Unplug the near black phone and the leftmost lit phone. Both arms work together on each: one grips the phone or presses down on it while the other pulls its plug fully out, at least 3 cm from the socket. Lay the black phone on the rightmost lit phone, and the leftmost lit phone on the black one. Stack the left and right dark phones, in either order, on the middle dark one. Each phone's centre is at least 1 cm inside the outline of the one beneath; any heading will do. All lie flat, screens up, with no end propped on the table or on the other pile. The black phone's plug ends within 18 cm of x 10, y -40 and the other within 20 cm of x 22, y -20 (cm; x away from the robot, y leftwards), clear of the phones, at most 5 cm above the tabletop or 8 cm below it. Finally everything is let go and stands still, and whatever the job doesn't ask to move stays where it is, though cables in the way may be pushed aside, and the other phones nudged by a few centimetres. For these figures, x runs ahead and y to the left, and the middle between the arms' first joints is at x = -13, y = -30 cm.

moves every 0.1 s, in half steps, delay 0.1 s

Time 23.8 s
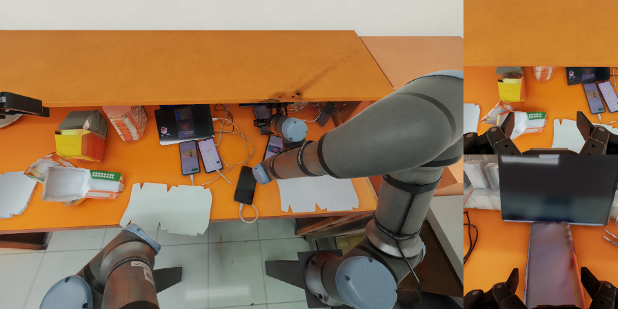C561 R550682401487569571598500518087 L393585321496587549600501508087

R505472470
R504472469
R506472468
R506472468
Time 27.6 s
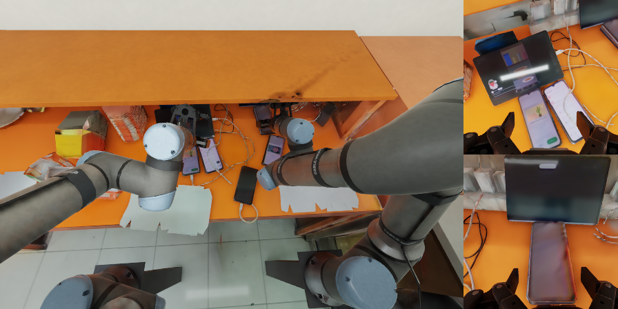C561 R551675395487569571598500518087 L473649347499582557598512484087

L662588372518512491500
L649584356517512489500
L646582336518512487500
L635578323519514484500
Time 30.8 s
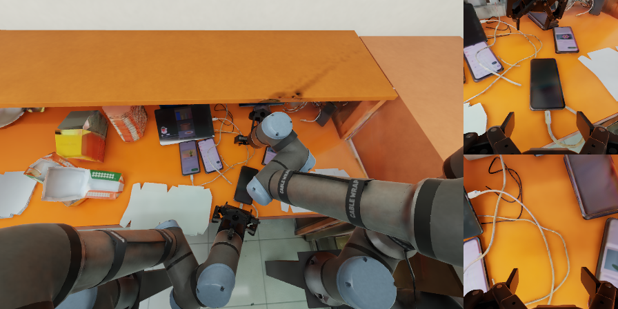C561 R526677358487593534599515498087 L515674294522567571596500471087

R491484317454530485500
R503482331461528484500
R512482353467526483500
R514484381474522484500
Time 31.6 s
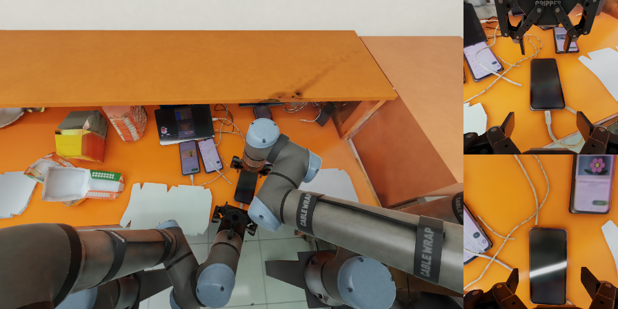C561 R525673324501600508597501476087 L515674294522567571596500471087

R502498490
R500498496
hold
hold
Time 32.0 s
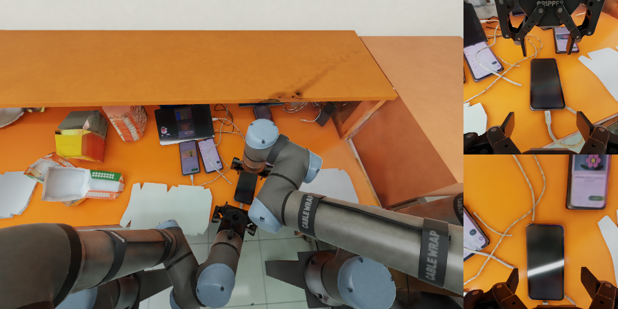C561 R526673323502600507597499475087 L515674294522567571596500471087

hold
hold
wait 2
R499512498503500501500 L504512503500498500486
R497522495504500500500 L504522504500498500486
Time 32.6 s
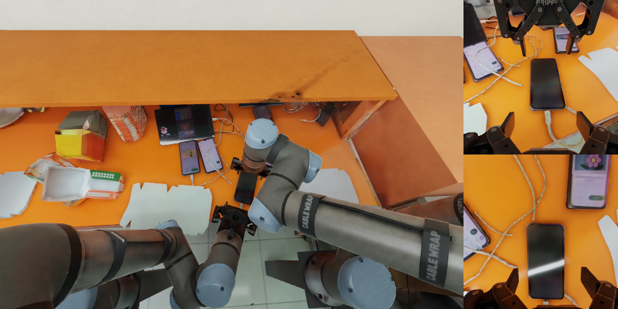C561 R526673323502600507597499475087 L516674294522567571596500471087

R498532492506500499500 L507534505500496500472
R497540490508500498500 L508540507500496500472
R499544489508500498500 L508544507500494500470
R499546489508500498500 L508546507500494500473
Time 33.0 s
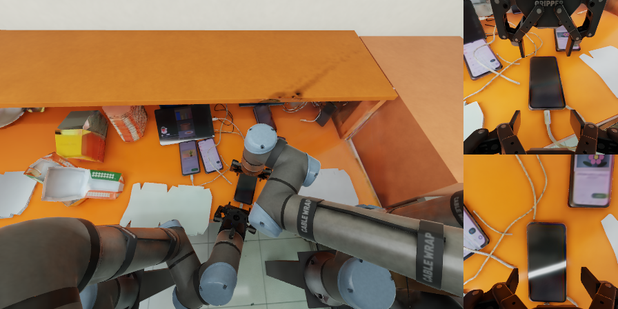C561 R525676322502600509597500475087 L516677295521567571596500472067

R499546489508500498500 L508546507500494500471
R499546489507500496500 L509546509500494500474
R498546487507500496500 L509542509500496500480
R496546488507500496500 L508540512500496500482
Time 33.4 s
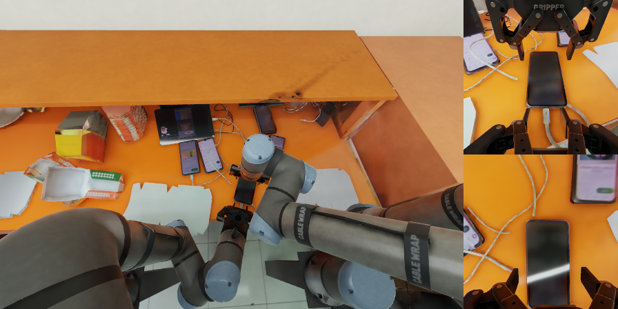C561 R525681321503599512597500475087 L517682296519567571597500474040

R497546490507500496500 L505532511500498500493
R497546490508500498500 L505528511500498500495
R499542494506500499500 L503520510
R502538495 L503516510
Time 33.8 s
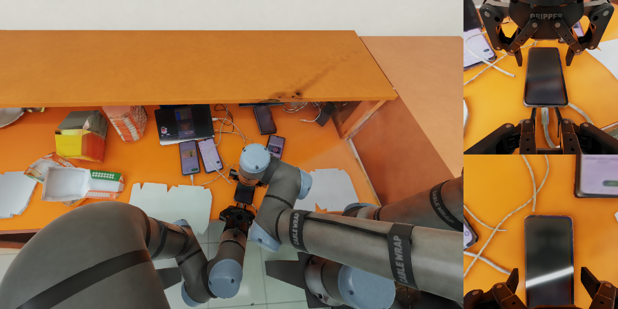C561 R524686319504599515597500475087 L518686297518567572597500475028

R503532496 L501510506
R502528499 L500506504
R503522501 L499504503
R503518501
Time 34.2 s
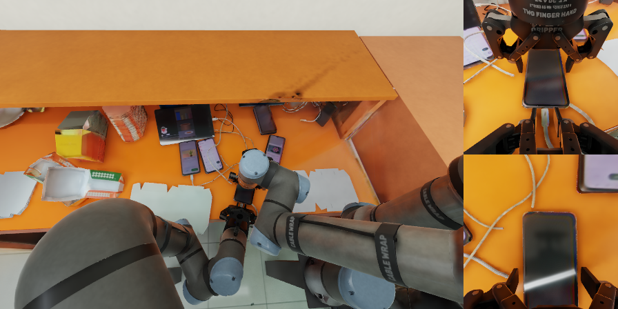C561 R524690319504599517597500475087 L519687298518567572597500476028

R503512501
R503508501
R503504501501500497476 L500500500500500500472
R503500501501500497476 L500498500500500500472
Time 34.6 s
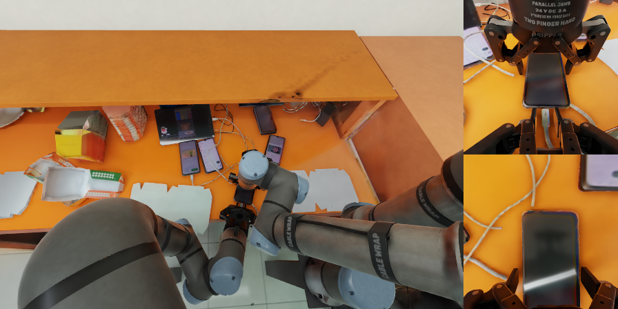C561 R524691319504599517597500475087 L518688298518567572597500476028

R503498501501500497476 L500496500500500500472
R502496499 L500494500
R500492500500500500486 L500490500500500500486
R500488500500500500486 L500486500500500500490
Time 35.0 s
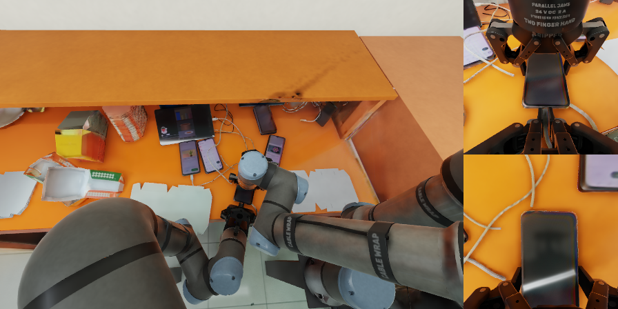C561 R524691319505598517597499475078 L518688298518567572597500476010

R500478500500500500486 L500476500500500500490
R500468500 L500466500500500500490
R500472500 L499470494
R500478500 L496476488
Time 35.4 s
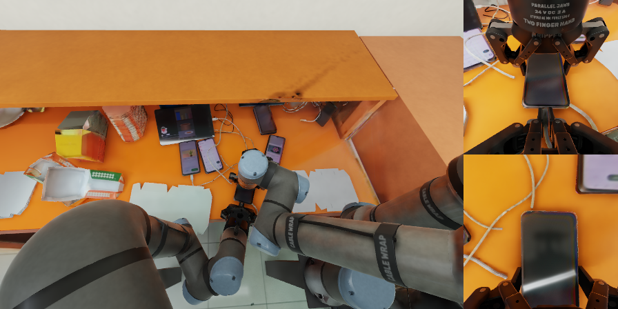C561 R524689319505598517597499475078 L519686298518568572597500476010

R500486500 L495484480
R500492500 L494490474
R501496502 L491494469
L490494467
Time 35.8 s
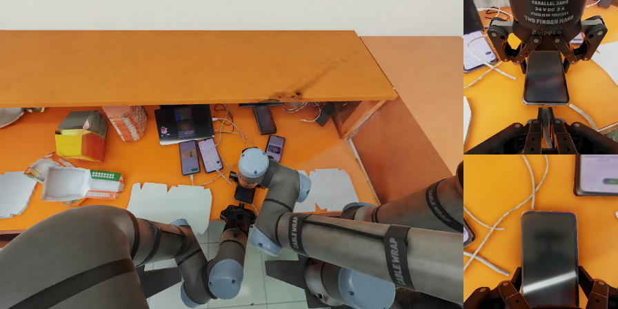C561 R524687319505598517597499475078 L518683296518568572597500476010

L493494472
L493494472
L493494472
L494496474
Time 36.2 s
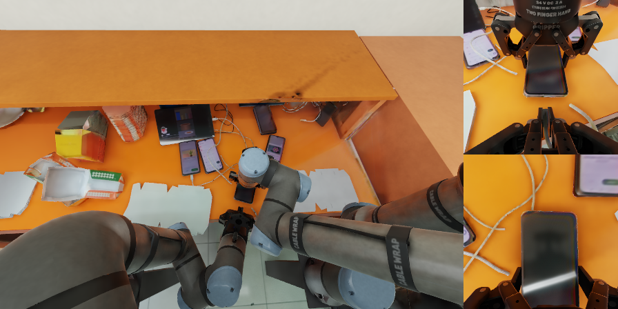C561 R524687319505598517597499475078 L517683293518568571597500476010

L494496474
L495496476
L493496477
L494496479
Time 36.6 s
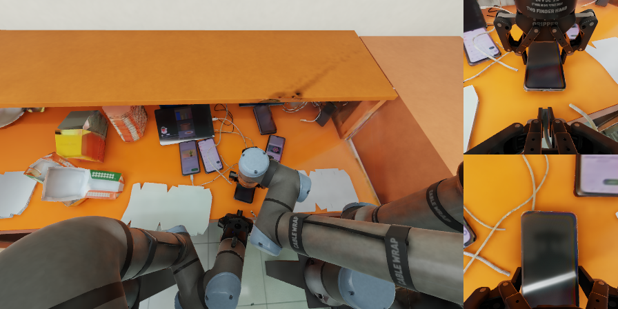C561 R524687319505598517597500475078 L517683290518568571597500476010

L494496483
R500496500 L496494488
R500492500 L498494492
R500490500 L498492496
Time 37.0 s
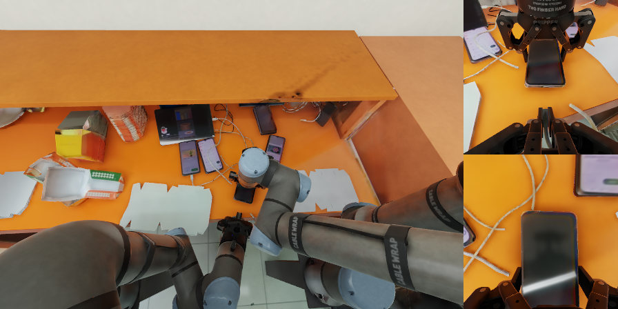C561 R524687319505598517597499475078 L516683288518568571597500476010

R500486500 L499492498
R498486501 L499492498
R498486501 L499494498
R498488501 L499494498
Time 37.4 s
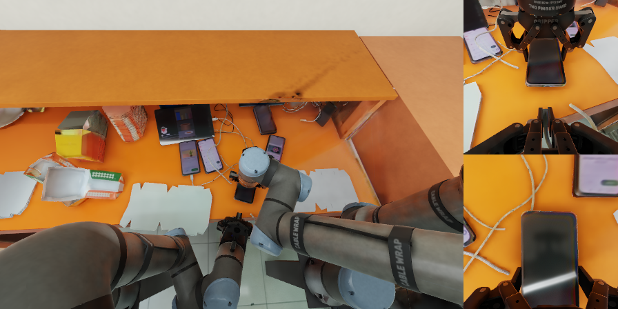C561 R525686319505598517597499475078 L516682287518568571597500476010

R498490501 L499496498
R498490501 L499496498
R498490501
R498488501
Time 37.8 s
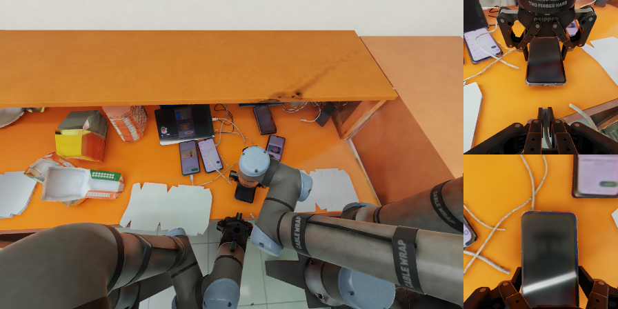C561 R525685319505598517597499475078 L516681287518568572597500476010

R498488501
R498488501
R498488501
R498488501
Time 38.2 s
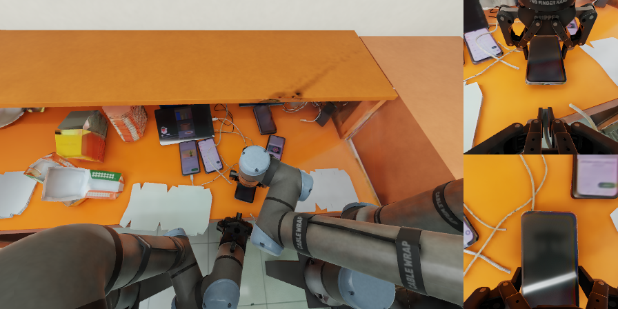C561 R525684319505598517597499475078 L516681287518567572597500476010

R498488501
R498490501
R498494501
R498496501
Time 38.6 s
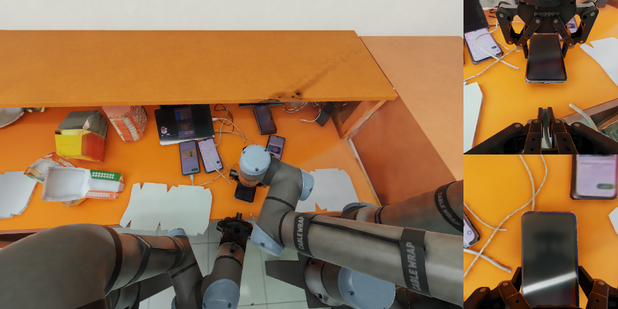C561 R525683319505598517597499475078 L516681287518567572597500476010

R498496501
R498496501
hold
hold
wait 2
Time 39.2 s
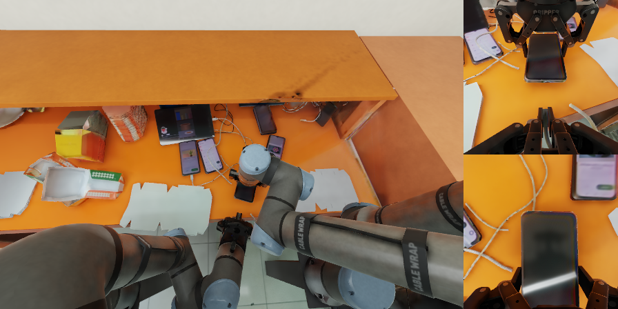C561 R524683319505598517597499475078 L516681287518567572597500476010

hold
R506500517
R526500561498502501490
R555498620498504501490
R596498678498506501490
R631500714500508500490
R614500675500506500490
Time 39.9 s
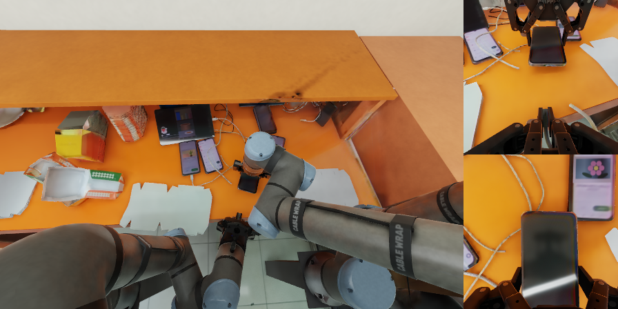C561 R530682331505599516596500474078 L516681287518567572597500476010

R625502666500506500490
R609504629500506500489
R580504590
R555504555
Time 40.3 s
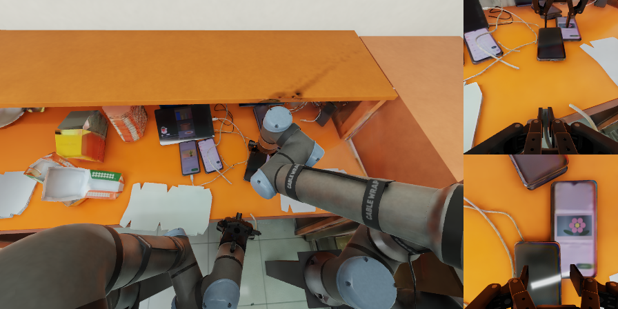C561 R544682352505599516596500471063 L516681287518567572597500476010

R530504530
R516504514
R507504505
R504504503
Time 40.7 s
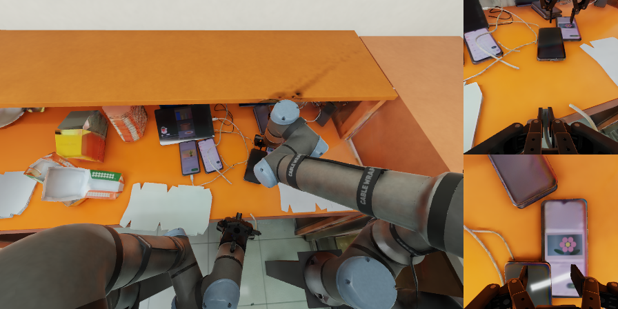C561 R549682357505598516595500470064 L516681287518567572597500476010

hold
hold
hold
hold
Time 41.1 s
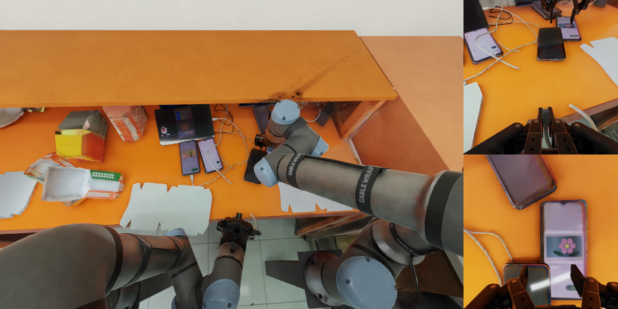C561 R549682357505599516595500470064 L516681287518567572597500476010

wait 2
R476500474501498497500
R429504417501496493500
R393508361503494487500
R390508347504494487500
R416508377505496488500
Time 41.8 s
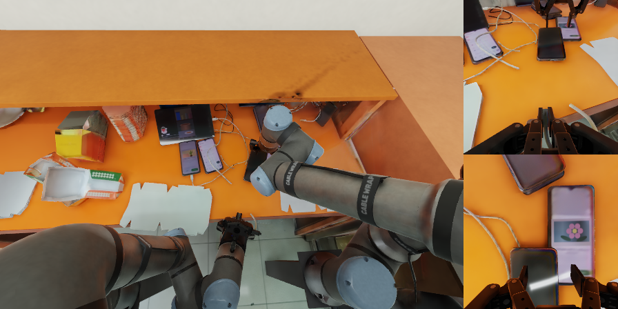C561 R542683349508598517596498471064 L516681287518567572597500476010

R448504419503498492500
R473502455
R489500479
R495500489
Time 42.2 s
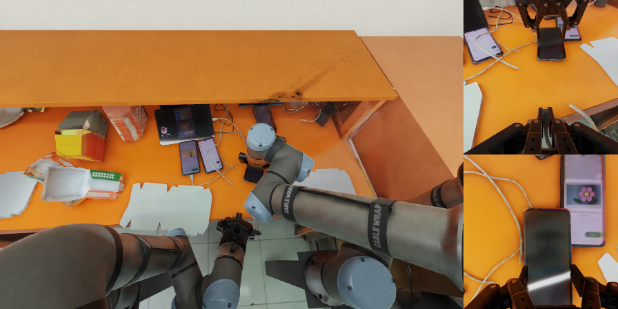C561 R534684338511598518596494472064 L516681287518567572597500476010

R499500494
hold
hold
hold
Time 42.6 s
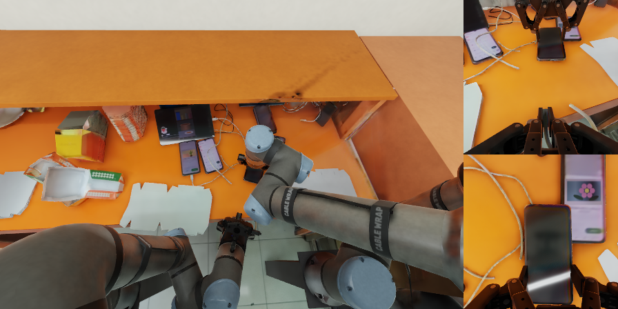C561 R534684336512598518596494472064 L516681287518567572597500476010

hold
hold
R501502502500500500524
R501506502500500500524
R500516500503500501524
